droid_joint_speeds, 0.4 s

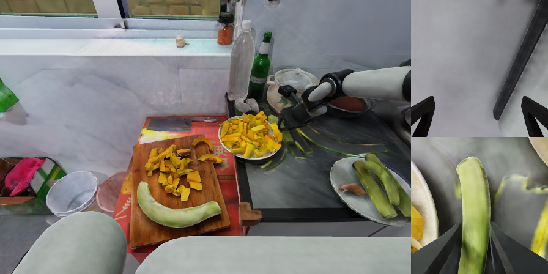R joints -70 34 -84 -62 87 35 -9, 586 -207 25, 35 25 -90, 39 -91 -10, 27. L joints 38 46 -4 -76 43 28 -1, 61 380 -385, 0 0 -100, 25 -97 0, 89. Torso joints 514. Base. Camera 64 61 508, 70 0 -71, 0 -100 0

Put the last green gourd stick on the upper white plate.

[-0.18, 0.09, 0.00, -0.12, 0.09, 0.15, 0.00, 0.80, 0.00, 0.00, 0.00, 0.00, 0.00, 0.00, 0.00, 0.01, 0.000, 0.000, 0.000, 0.000]
